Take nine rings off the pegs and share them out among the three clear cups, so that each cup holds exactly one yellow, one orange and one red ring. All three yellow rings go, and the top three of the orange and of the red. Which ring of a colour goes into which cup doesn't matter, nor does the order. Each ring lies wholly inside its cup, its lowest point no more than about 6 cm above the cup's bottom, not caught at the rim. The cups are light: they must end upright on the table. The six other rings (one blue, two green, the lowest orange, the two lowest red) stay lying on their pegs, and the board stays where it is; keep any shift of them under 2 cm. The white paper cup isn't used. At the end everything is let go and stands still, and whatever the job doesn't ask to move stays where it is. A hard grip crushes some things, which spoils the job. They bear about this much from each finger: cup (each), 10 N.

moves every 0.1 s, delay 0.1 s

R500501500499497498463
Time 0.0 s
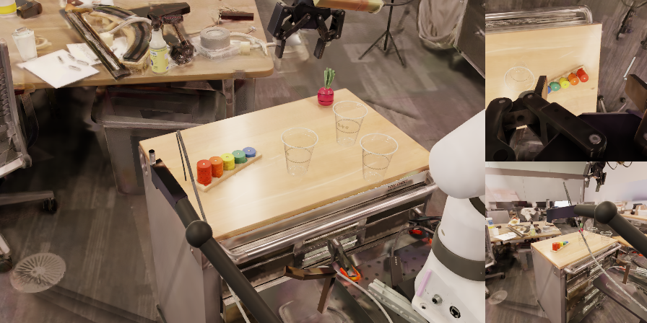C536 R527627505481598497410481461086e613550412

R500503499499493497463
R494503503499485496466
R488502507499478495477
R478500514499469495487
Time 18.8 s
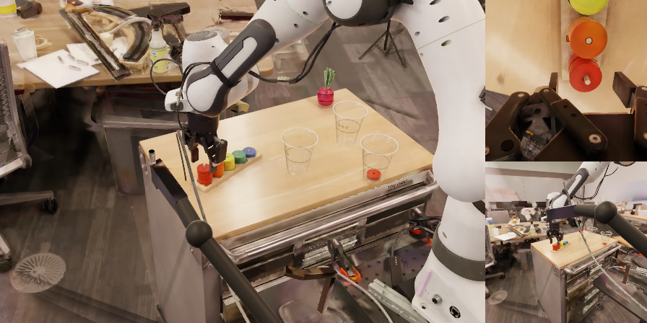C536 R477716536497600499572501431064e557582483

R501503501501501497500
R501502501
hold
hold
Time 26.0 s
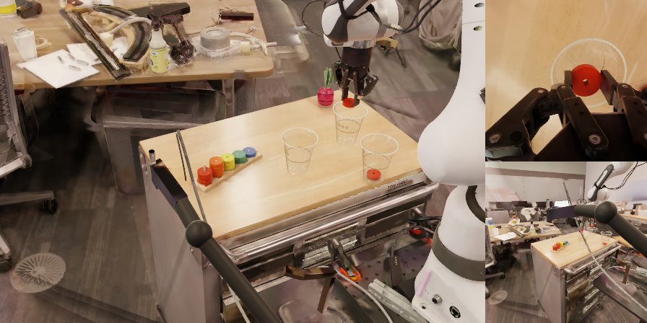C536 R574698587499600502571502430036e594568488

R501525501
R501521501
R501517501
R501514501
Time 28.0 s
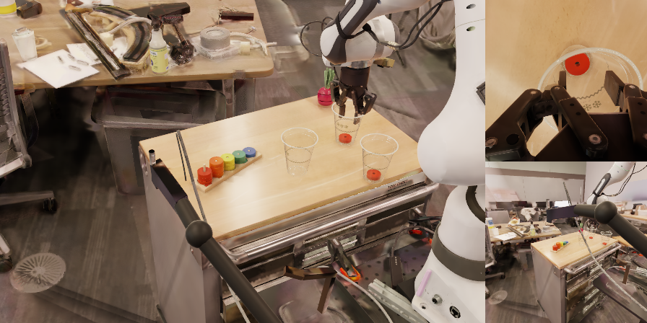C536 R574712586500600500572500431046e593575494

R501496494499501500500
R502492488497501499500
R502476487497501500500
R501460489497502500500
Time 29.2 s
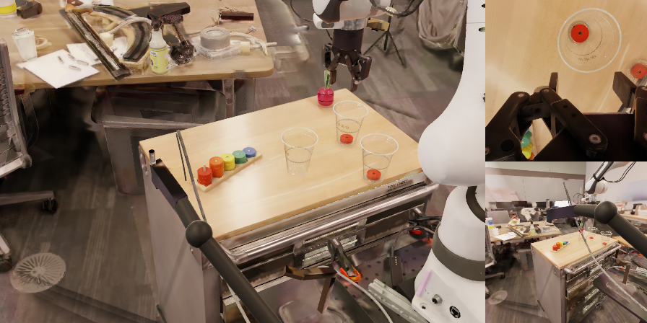C536 R564685582501600499573499432064e592564482

R427498455
R428498454
R429498458504502500500
R429498462505502501500
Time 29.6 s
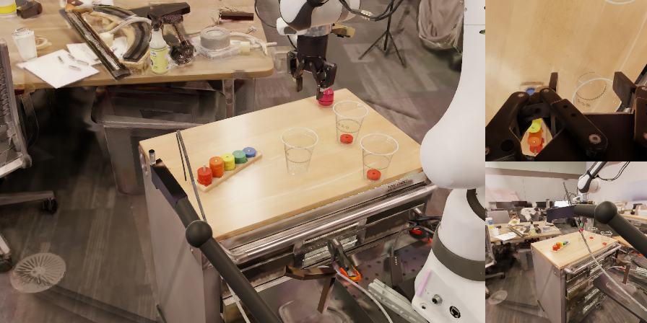C536 R541685570501600498574498432064e586562478

R428506464505502502500
R427515464505502502500
R427529464504502502500
R426541463503502502500
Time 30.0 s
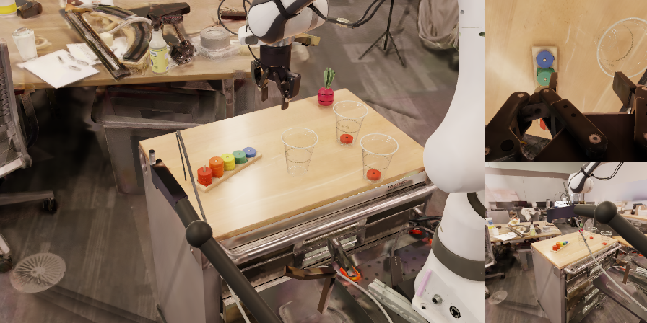C536 R521685560501600500574499433064e580562476

R426548464502502502500
R425549466501502502500
R428545471501503502500
R432541476501503503500
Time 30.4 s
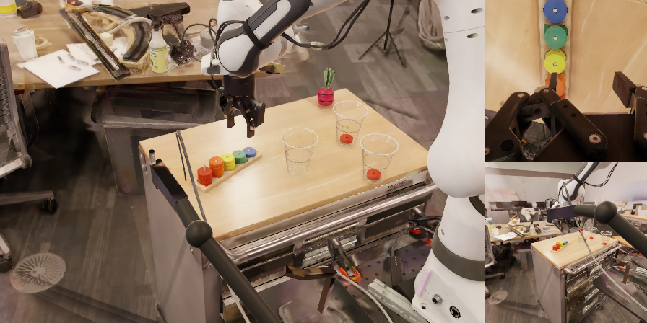C536 R497699546501600501574499433064e569569478

R442536482501503503500
R451532487501503503500
R464528493502503503500
R473526497502503503500
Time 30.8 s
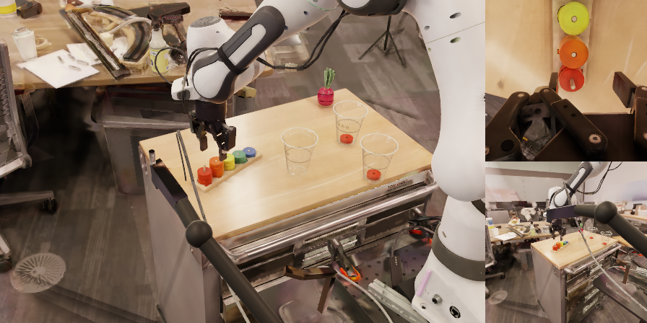C536 R482710538501600500574499433064e560577481

R482522500502503503500
R488520502502503502500
R492516503502503502500
R493513503502503502500
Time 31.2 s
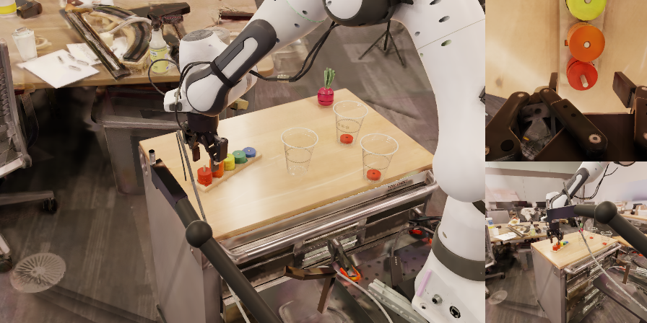C536 R478716537500600499573499432064e557582483

R495510501501503501500
R498508499
R498505499
R497503499
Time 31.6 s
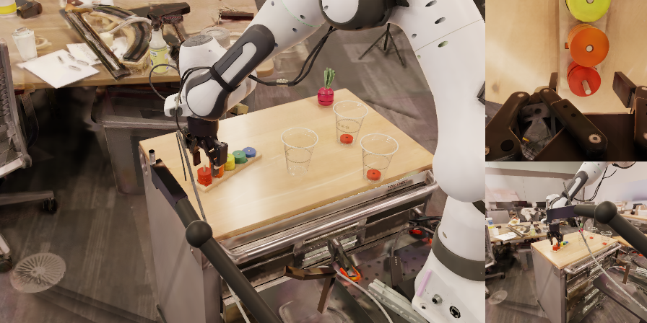C536 R478719537501600499573499432064e556584484

R496501499
R496500500
R496500500
R496500500
R497500500
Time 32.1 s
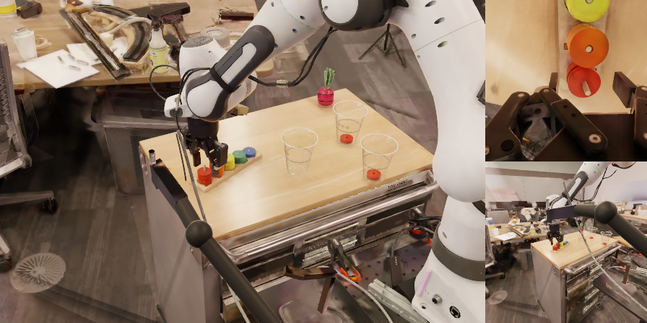C536 R478720537501600499572499431064e556584484

R498501499
hold
R502501498
R503501499
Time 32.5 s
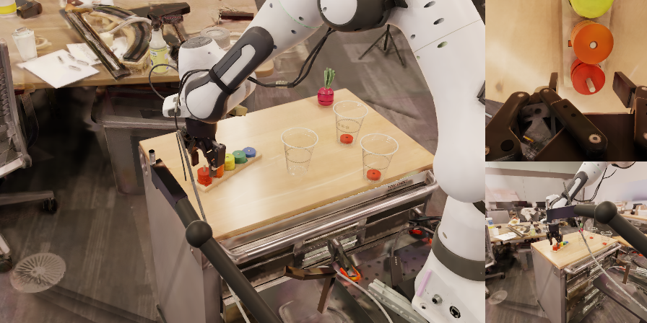C536 R477720537500600500572500430064e555584484

R502500499
hold
hold
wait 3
R501498499500499499464
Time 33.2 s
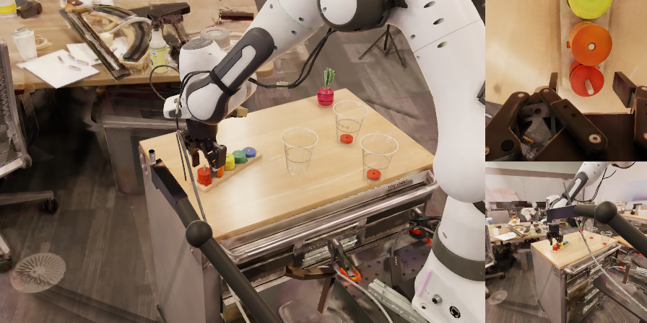C536 R477720537500600500572500430064e555584484

R501498499500499499464
R501498499499500499467
R501498499499500500477
R503498498499500499487
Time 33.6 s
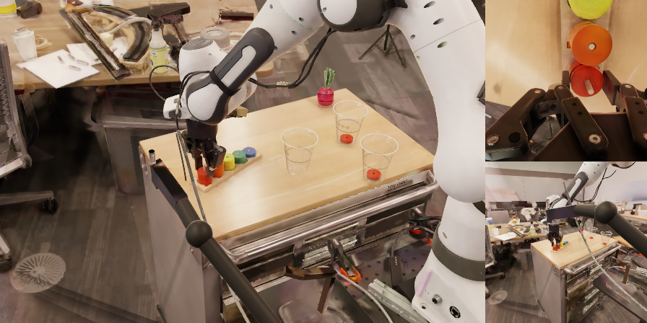C536 R477720537500600501572501430038e555584484

R505498497498500498492
R505496497498500498492
R504493497498500498492
R504488497
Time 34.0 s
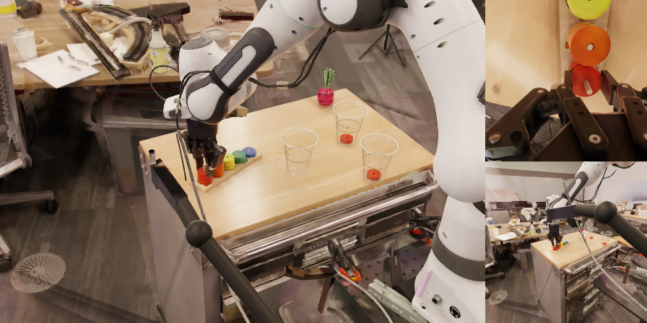C536 R477720536500600500572500430036e555584483

R503485497
R503481496
R503479495
R504475493497501499490
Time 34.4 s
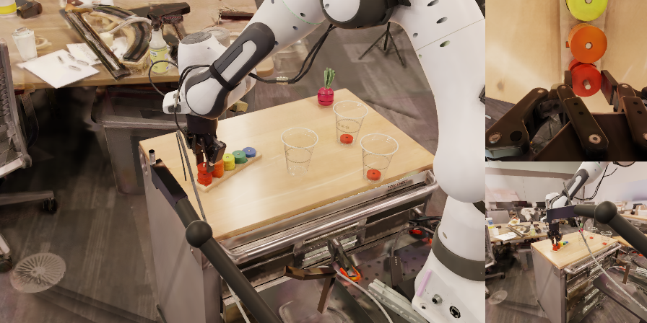C536 R477716537501600501572500431036e556582482

R505471493496501499490
R507461493496502499490
R510452494496502500490
R516450501498501503490
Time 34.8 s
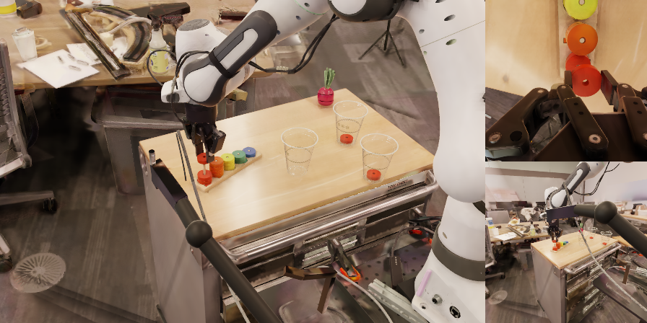C536 R478708537502600501571499430036e559578480

R523450507500500505490
R543463511500499505490
R559476512499499504490
R572488512498498503490
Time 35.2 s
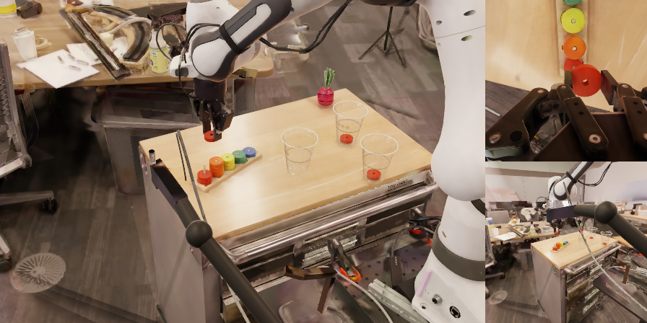C536 R485694541500600503570502428036e566569476

R578496512498498503490
R580499511499498503490
R579499511499498503490
R573498509500497502490
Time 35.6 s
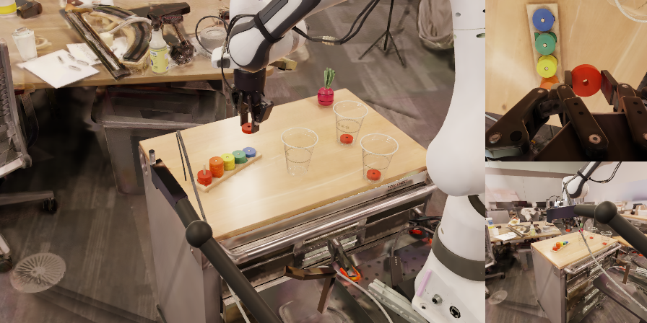C536 R508693546500600502569501428036e576562474

R566496508500497502490
R553496506500496502490
R542496505500496502490
R529497502499496502490
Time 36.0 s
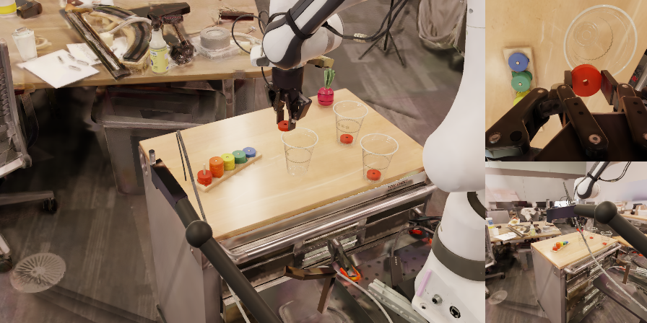C536 R530693549501600501570500428036e583558471

R520498499498497501490
R510498499499497502490
R503498499499497502490
R500497500499497502490
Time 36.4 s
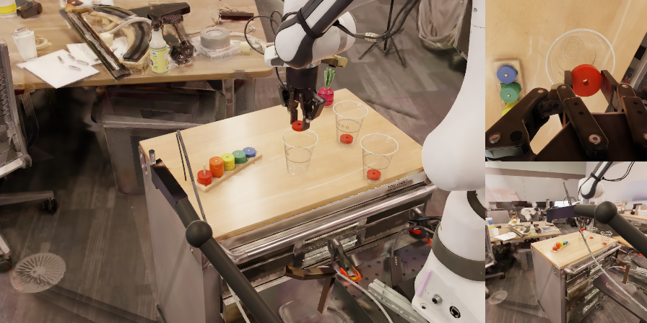C536 R537693549502600501570499429036e585557470

R498497501499497503490
R498497502499498503490
R498497502499498503490
R499498502
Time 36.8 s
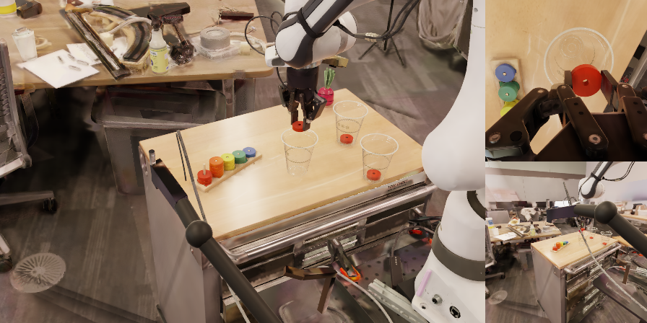C536 R537693549501600500571499429036e586557469

R499498502
R499499501
R498500501
R498500500
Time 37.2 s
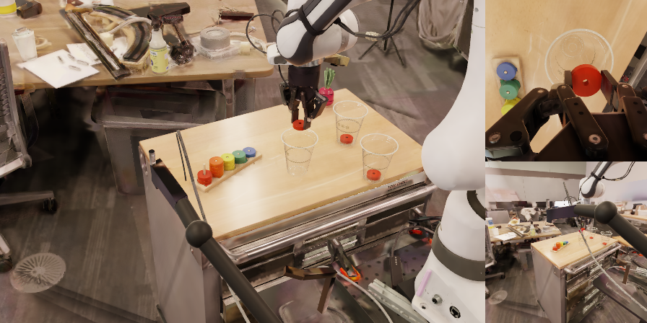C536 R537692549500600500572500430036e586557469

R498501500
hold
hold
hold
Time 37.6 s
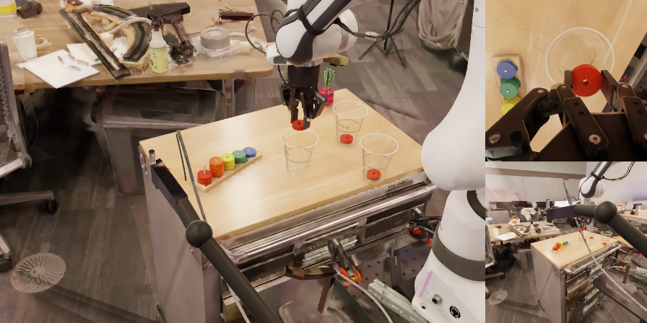C536 R537692549500600500572500430036e586557469

hold
R499504507502500500490
R499507513503499501490
R499517512503499500490
R500528510
R501534506
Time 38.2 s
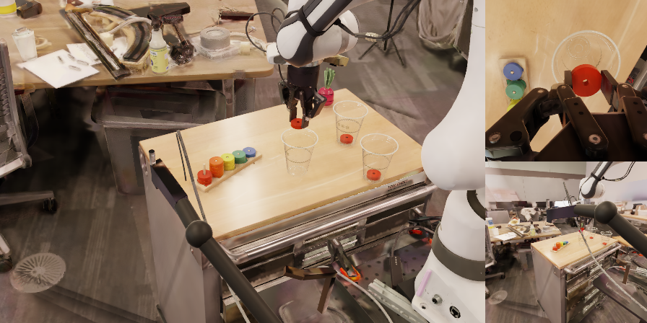C536 R536693551498600502572503430036e586557470

R502537505
R502535504
R502531504
R502527504
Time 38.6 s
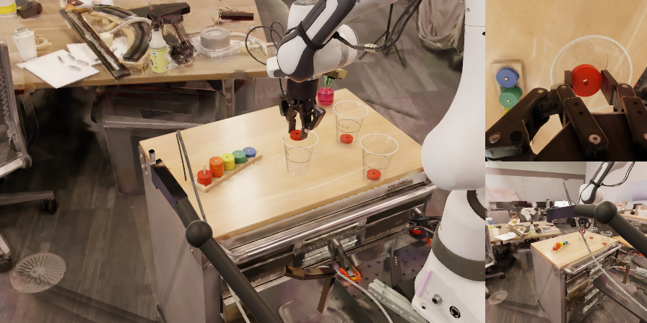C536 R536702551497600502573503431036e584561475

R501523504500501498490
R501519504
R500517505
R500513505
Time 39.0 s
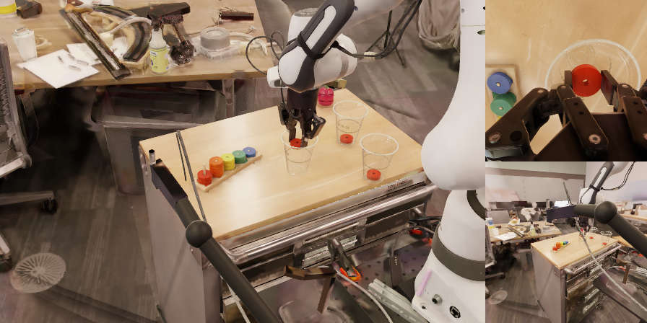C536 R536708551497600501573503432036e583563479

R501511506
R502509504500502497490
R504508502499502496490
R503507502499502497514
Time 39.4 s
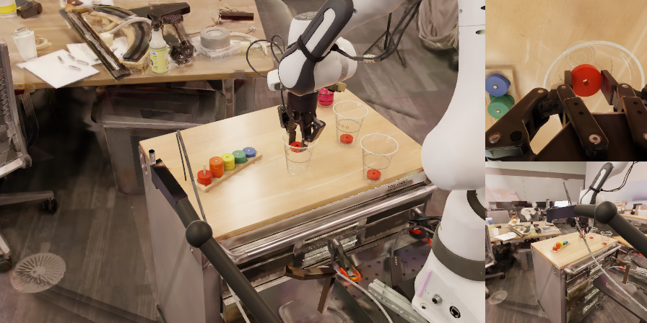C536 R536710550497600500573502432036e583564480

R503506502499502497511
R502505502500502497511
R502505503500502497500
R502505503500502497500
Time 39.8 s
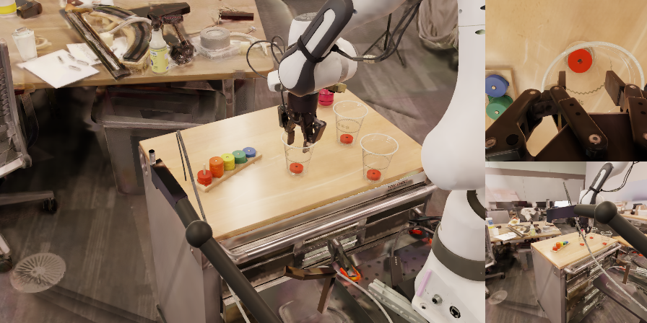C536 R537710550497600500573502431047e583564480

R502505503500502497500
R502504503500501497500
R501503502
R500502500
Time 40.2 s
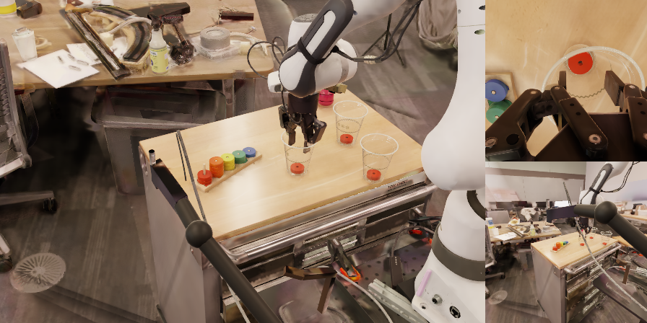C536 R537711551499600501572501430046e583565481

hold
hold
R503495494498501499500
R507491489496501498500
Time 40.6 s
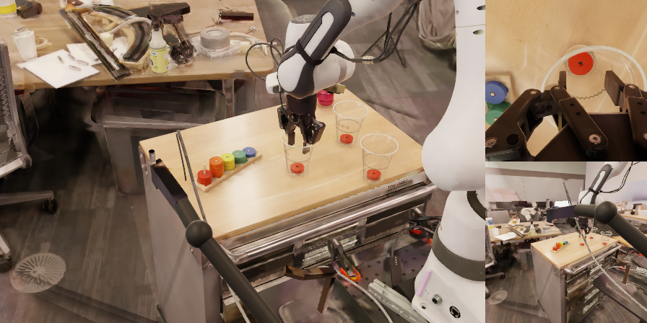C536 R537712551500600500572500430046e582565481

R507475488496501499500
R505459490497501500500
R502444493
R499435494
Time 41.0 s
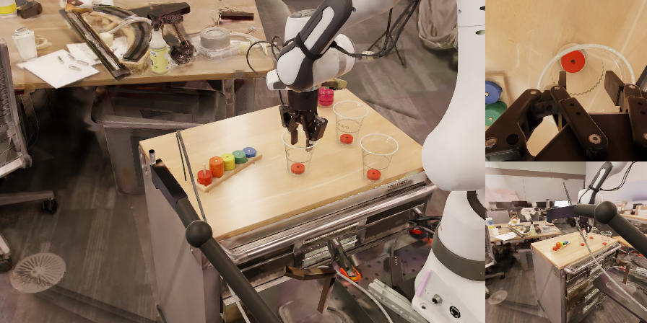C536 R539707549503600497571496429046e583563478

R494441494500499502517
R490451494501497502517
R476469494502496503514
R462484494502496503505
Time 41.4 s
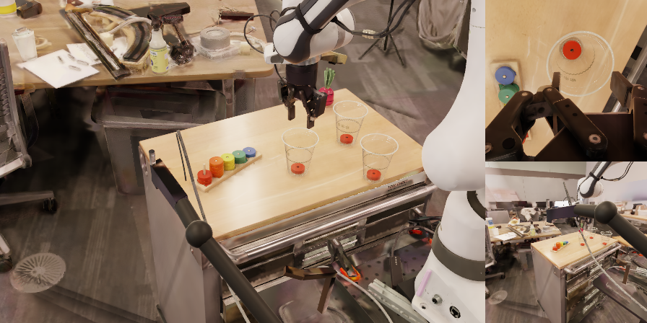C536 R536691550504600499571496429061e585558470

R442503493502497503500
R427517492502498503500
R418532492
R414543492500500502500
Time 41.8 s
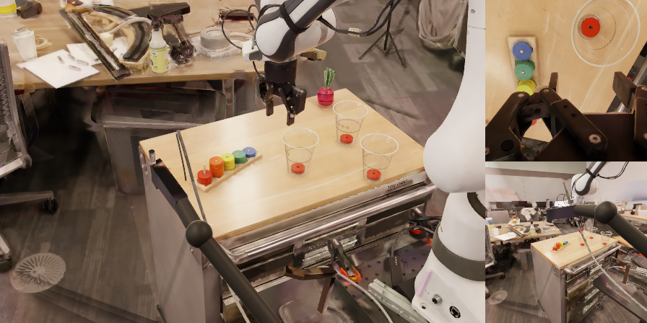C536 R521690547502600501573499431064e581559470

R419547495
R424547498499501502500
R433541503500501503500
R440536507501501504500
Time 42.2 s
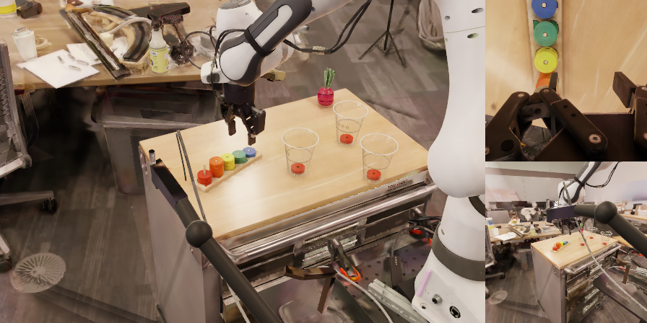C536 R498702543503600501573498432064e570569478

R455530508501501505500
R466526508501501505500
R479523508501501504500
R488520507501501503500
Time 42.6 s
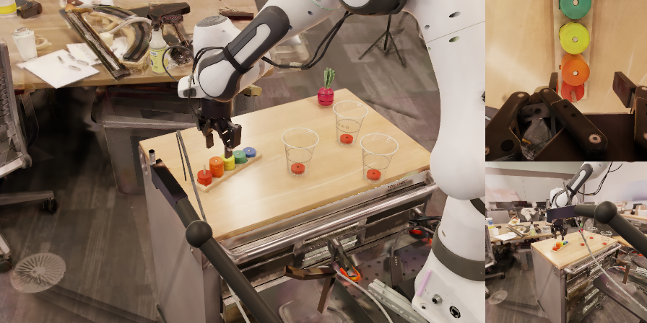C536 R486711543501600500572499431064e562578483

R493516506501501503500
R494513504501500503500
R497510502500500502500
R499508500
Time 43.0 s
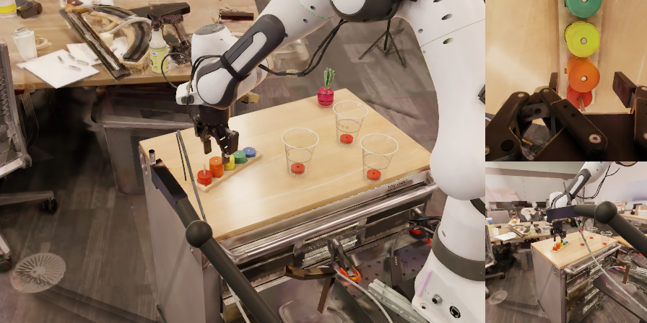C536 R485715544501600500572499431064e560582485

R499506500
R499503500
R498502501
R497501501
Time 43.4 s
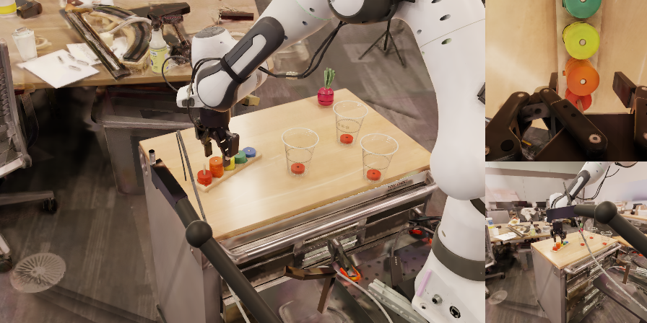C536 R485717543502600499572498430064e560582486

R497501501
R497501501
R498501501
hold
hold
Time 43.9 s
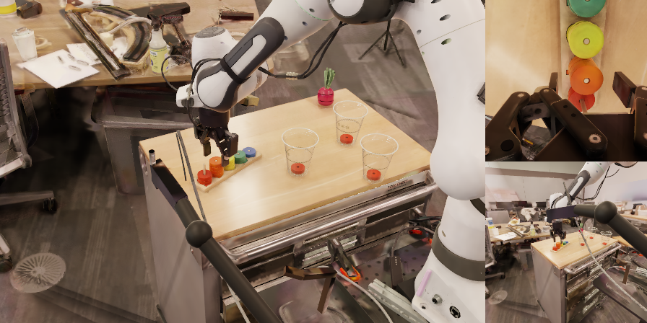C536 R484717544500600500572500430064e560583486

R502500498
R502500498
R502499499
R502498499
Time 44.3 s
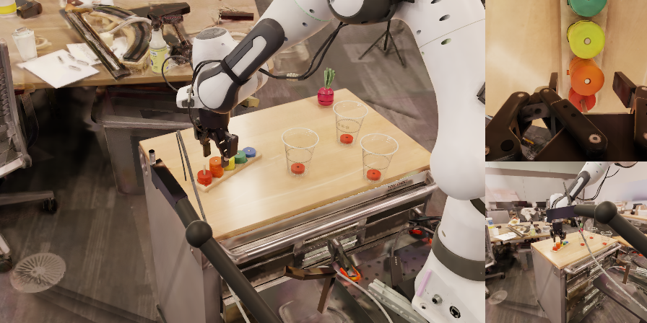C536 R484718544499600500572501430064e560583486

R501498500
R501498500
R501498499
R501498499
R500498499
R500498499
R500497499
R501497499
R501497499
R501498499
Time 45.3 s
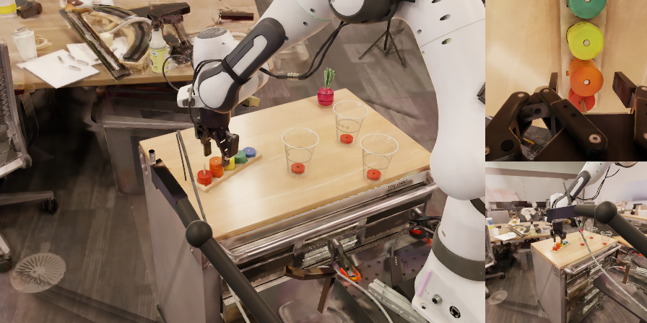C536 R484717544499600501572501430064e560582486

hold
hold
hold
hold
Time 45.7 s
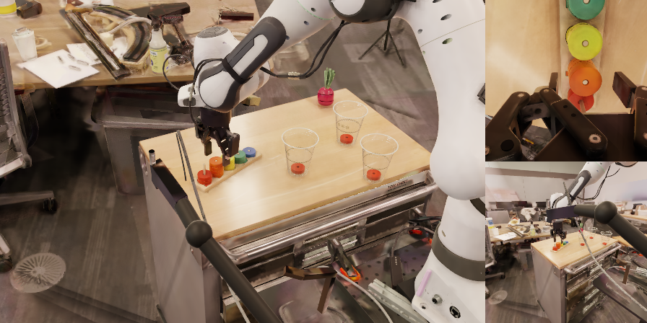C536 R485717544499600501572501430064e560582486

hold
R499500499499500499464
R499500499499500499464
R499500499499500499467
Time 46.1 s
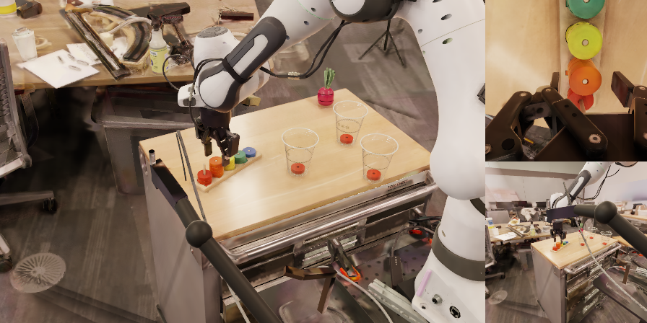C536 R485717544499600500572501431061e560582486

R500500500500500499477
R502500499499500498487
R504500497498501497492
R503497498499501498492
